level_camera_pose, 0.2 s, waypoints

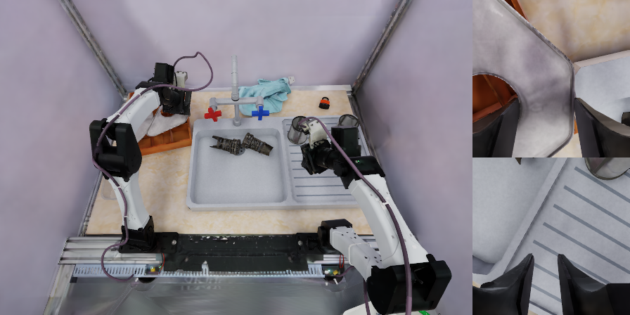R 218 693 367, -35 72 60, 86 0 50, 28. L -250 732 631, 13 82 55, 98 -1 -21, 57. Camera 855, -3 87 49, 100 3 0
R554673342465572560586500550028 L437683408513582555598499479057

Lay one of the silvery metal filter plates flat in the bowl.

L446682388540580544577497436034
